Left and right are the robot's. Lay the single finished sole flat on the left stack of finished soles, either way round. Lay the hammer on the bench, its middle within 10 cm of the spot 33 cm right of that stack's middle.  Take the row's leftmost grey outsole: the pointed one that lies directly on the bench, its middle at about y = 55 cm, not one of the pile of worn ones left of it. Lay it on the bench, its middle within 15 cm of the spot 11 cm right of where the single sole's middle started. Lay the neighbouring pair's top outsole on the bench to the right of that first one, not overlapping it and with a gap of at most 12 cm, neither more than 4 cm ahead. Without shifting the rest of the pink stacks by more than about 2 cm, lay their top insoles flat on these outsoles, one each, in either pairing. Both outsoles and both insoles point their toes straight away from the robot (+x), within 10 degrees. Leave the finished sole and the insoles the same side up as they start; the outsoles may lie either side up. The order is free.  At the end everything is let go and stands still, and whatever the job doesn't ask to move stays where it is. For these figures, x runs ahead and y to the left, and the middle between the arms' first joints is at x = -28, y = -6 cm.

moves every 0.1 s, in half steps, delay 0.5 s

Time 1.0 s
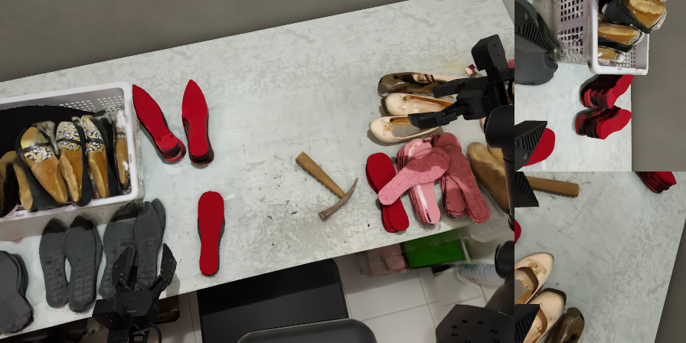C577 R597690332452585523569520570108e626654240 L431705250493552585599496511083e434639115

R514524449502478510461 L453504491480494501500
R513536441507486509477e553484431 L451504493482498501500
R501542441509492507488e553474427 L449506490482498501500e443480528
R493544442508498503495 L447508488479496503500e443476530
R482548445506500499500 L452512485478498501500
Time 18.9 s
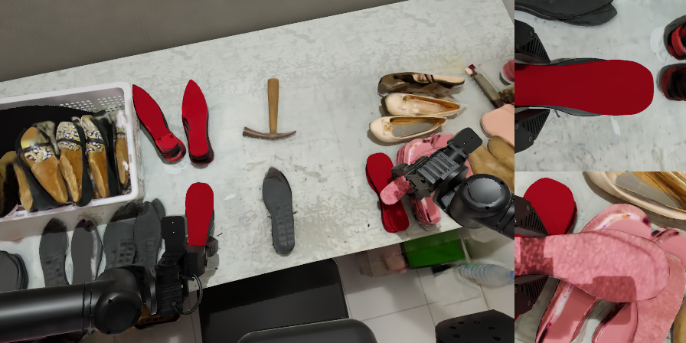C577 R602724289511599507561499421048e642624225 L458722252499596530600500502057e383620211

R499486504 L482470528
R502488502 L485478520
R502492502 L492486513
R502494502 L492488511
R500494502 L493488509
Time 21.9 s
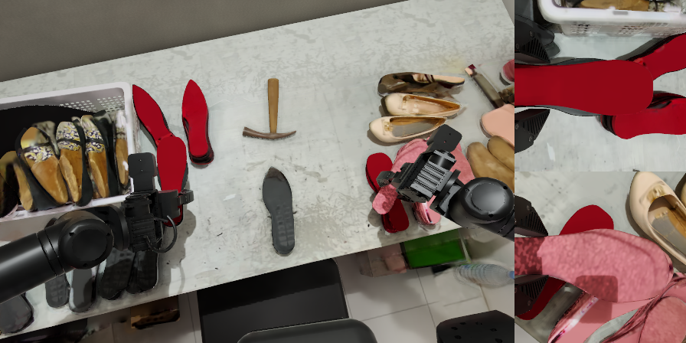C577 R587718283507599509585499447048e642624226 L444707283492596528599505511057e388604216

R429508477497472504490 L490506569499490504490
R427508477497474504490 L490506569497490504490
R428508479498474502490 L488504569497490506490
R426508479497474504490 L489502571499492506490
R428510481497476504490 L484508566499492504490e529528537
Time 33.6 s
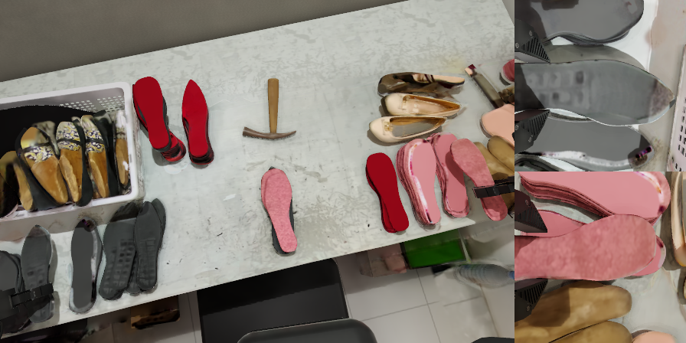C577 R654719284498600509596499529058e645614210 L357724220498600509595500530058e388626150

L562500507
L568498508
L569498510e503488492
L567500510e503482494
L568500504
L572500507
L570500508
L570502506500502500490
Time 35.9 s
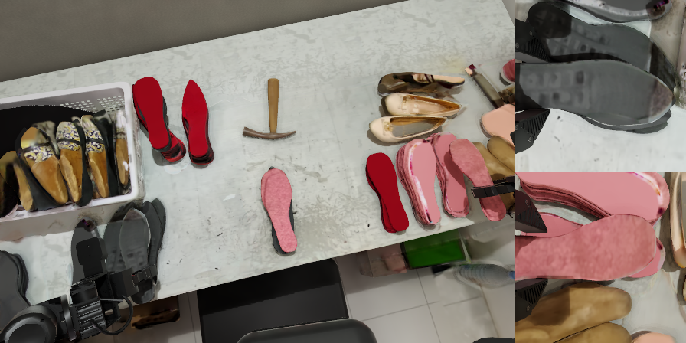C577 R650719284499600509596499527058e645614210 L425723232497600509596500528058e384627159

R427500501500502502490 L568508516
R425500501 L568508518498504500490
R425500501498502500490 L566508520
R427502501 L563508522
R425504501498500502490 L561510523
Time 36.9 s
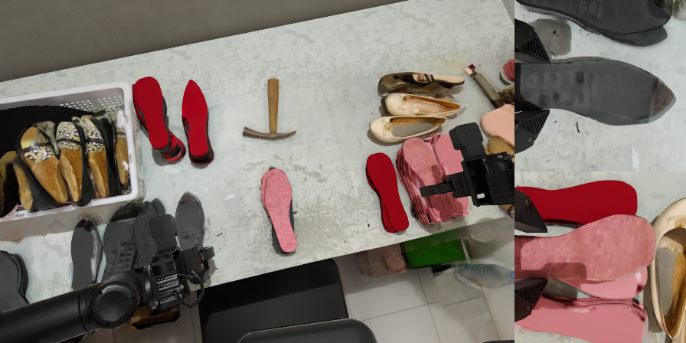C577 R616718284500600507598499521058e644618217 L458726243498600509597500526058e382634202

R427506491 L555510535
R427506491498500502490 L554520532
R425506489498502500490 L552530530502502500490
R425508489 L541544520e553512548
R423508486496500501490 L530550515e549512540
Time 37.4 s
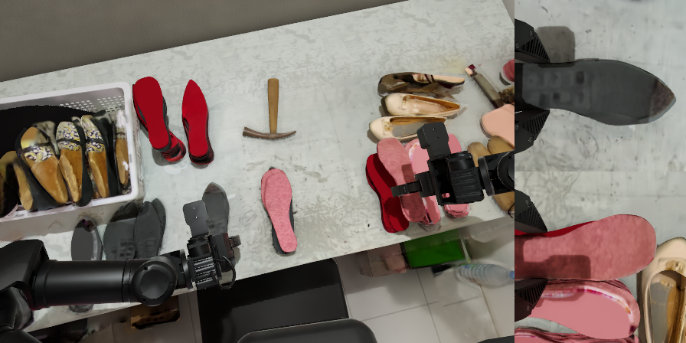C577 R596717284500600507598499518058e642622225 L476729251498600508597500525058e394640227

R425508487 L509544507
R425508487498502502490e477542535 L501534504
R425508485e475546533 L498518500498498502517
R422510480498502502490 L498508500500498502517
R424510480498502502490 L498502502500500500514
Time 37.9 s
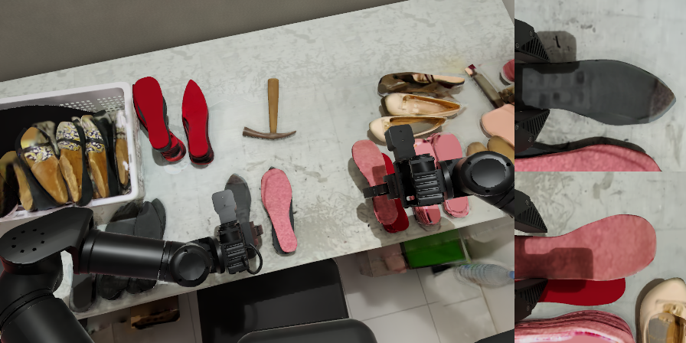C577 R580718282501600506599498515058e639626232 L488736257499600509597499524058e406643240

R424510482496502501490 L496502499500500502506e505488509
R426510481 L496478501e500476510
R424510480498502502490 L498454502
R424510479 L486442500
R426512479498502502490 L472440498
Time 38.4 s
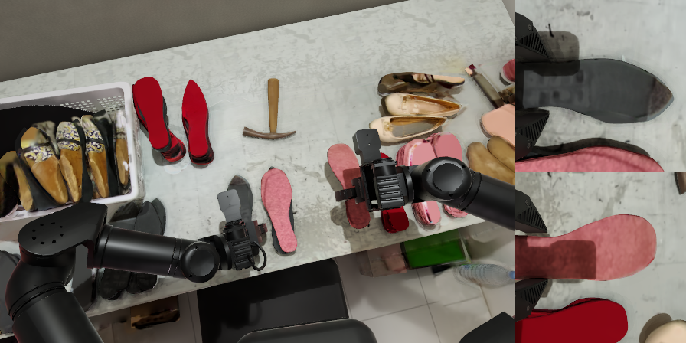C577 R562719280501600505599498512058e633635241 L489741258498600509597499524070e410644243

R427512477e449518543 L452454495504500501500
R427512477498502500490e445512544 L440468495508500501500e449450462
R430508481 L429478487e446452453
R428508481498500500490 L429478489506500503500
R428510481 L431478490506500501500
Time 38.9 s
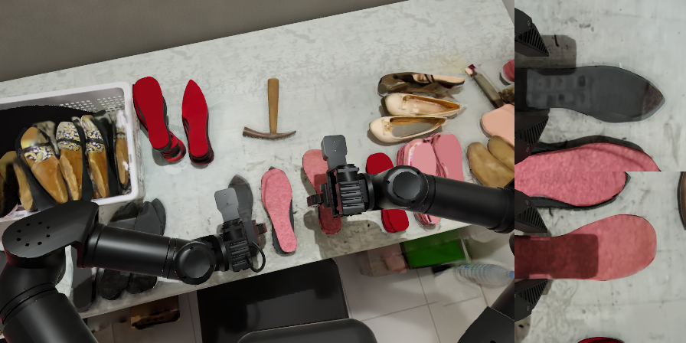C577 R543721276501600503600499509058e621645252 L486731257497600509597500524073e406638241

R428512481498502502490e436506537 L431480486504500501500
R428514479e434498537 L431478490506498501500
R432510484500502498490 L433478490506498501500
R430510481 L433480488504498501500
R428510479500502500490 L433480490504498501500
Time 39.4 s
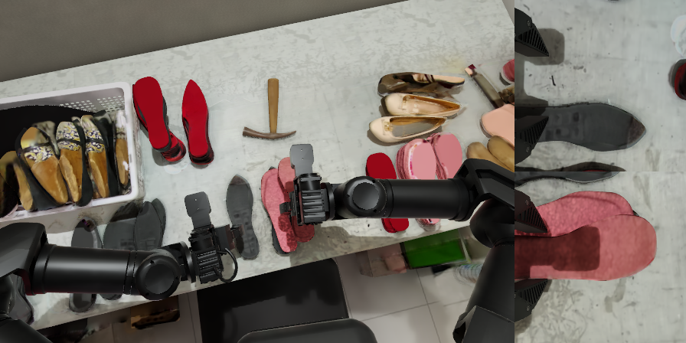C577 R525723271501600502600499507058e607650261 L470724256497599515597500523073e392629227

R430512479498504500490e425494525 L434478492506498501500
R428514479e423484525 L434478494506498501500
R435520490 L434478492506498501500
R437530487500500500490 L432476496508498501500
R447544486 L440480497506498501500
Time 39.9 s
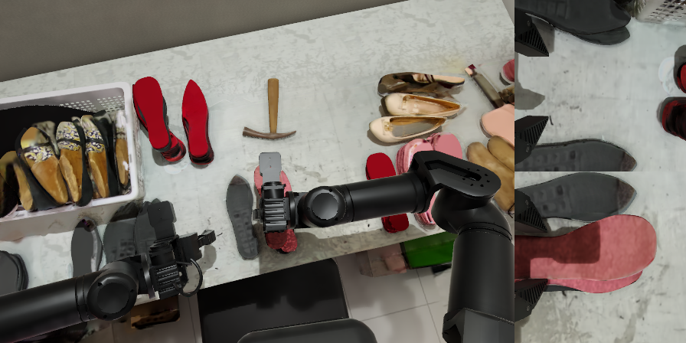C577 R509725267501600501600499504057e592653267 L453719253495598519597500523073e382627203

R455550487e445494504 L449482500
R475542492e460482508 L473488502
R491528503 L493496505e506510487
R498518502502500498514 Le503508494
R498508498500500500514
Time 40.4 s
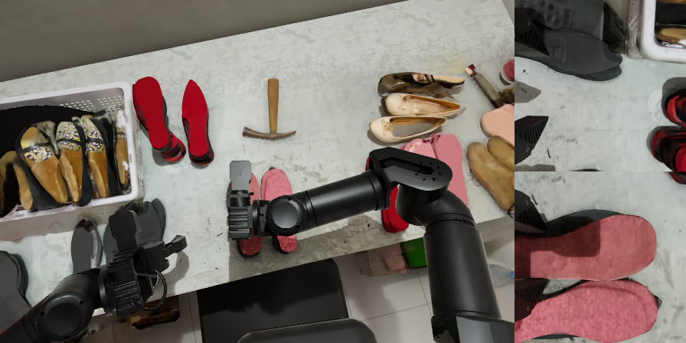C577 R493731264501600500600499502057e575653270 L437714250494597524597500523073e381634174

R498504498500500500512e493484507
R498502498500500500506e493484507
R500480502
R498462498
R503446505504500501500
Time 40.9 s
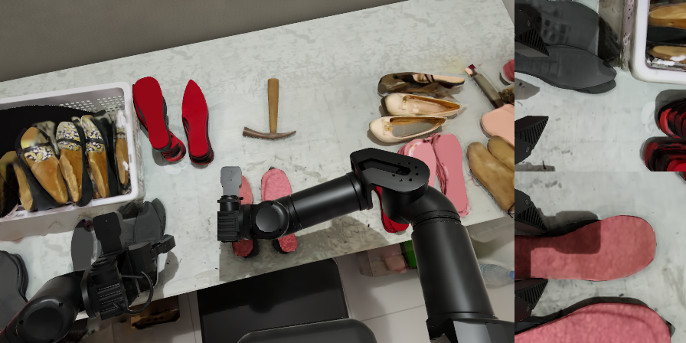C577 R488738263501600500600499502062e568652271 L432712251494597525597500523073e383637167

R507438509508500501500e507448521
R512438512514500502500e507438523
R520444517518500503500
R517466511512500502500
R513474508510500500500e498452512
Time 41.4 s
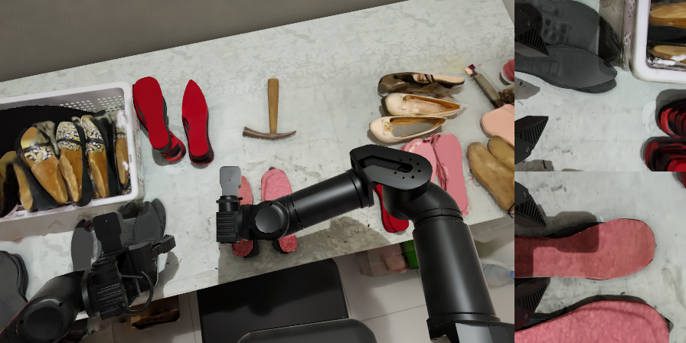C577 R488734262502600500600498502070e568649272 L432712250494597525597500523073e383637167

R513474508510500500500e494442513
R511472510510498500500
R511480506508498499500
R510486503
R509488505504500501500e493456505
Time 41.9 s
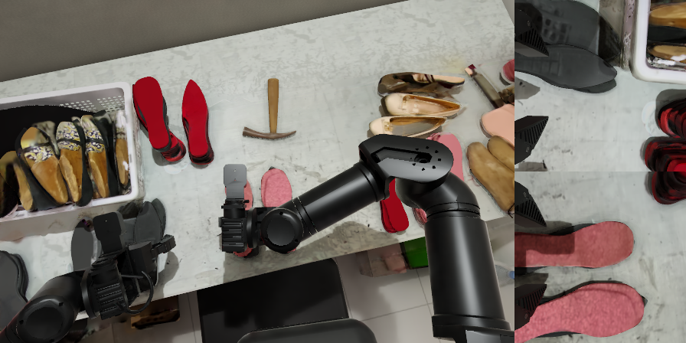C577 R491721264500599511600500501070e570639276 L432712250494597525597500524073e383637167

R507488507506502501500e489452506 Le499490496
R509486509508500499500 Le498490498
R508490503
R508492503504500499500
R505496505e494478501
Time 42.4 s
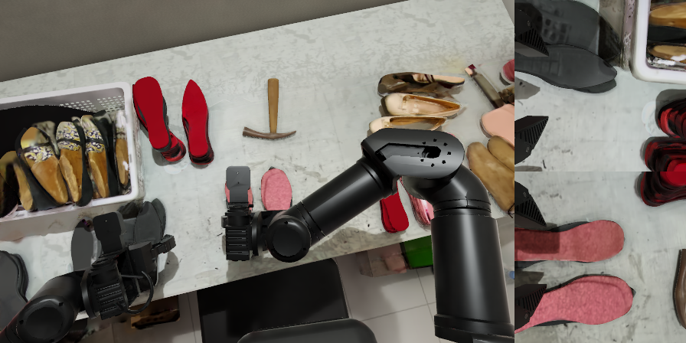C577 R493716266499599517600500502070e569631277 L432712250494597525597500524073e383637167

Re494482501
hold
hold
hold
hold
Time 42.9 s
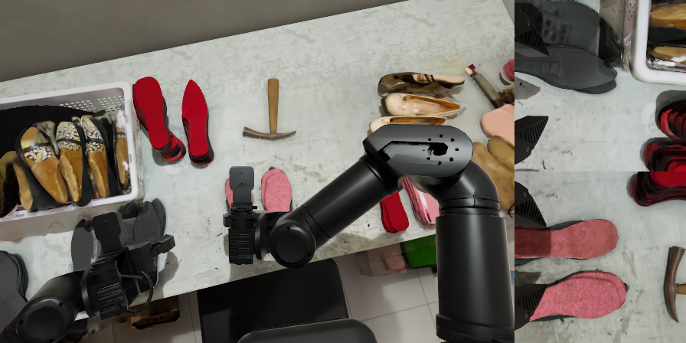C577 R495713267499598521600500502070e569625278 L432713250494597524597500524073e382636167

hold
hold
hold
hold
hold
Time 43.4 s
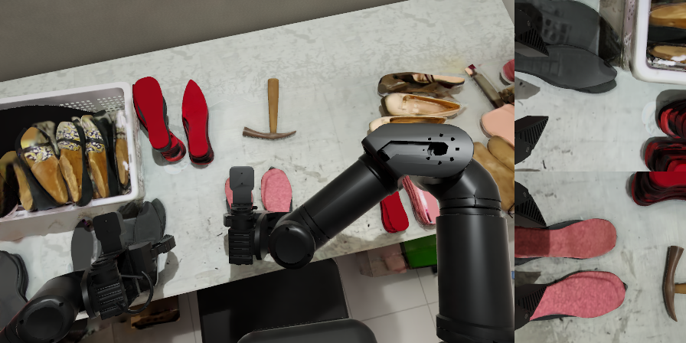C577 R495712267500598521600500502070e568623278 L432713250494597525597500524073e382636167

hold
hold
hold
hold
hold
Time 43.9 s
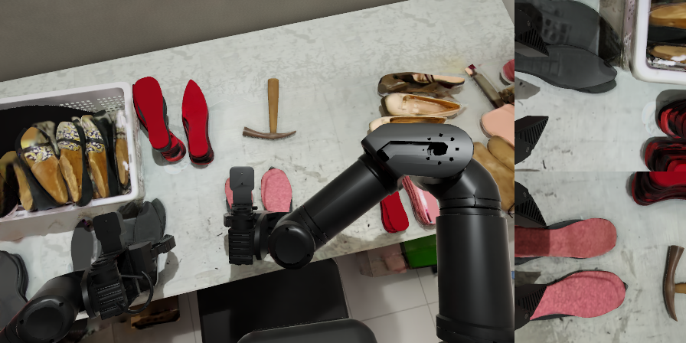C577 R495713267500598521600500502070e568623278 L432712250494597525597500524073e382636167

done
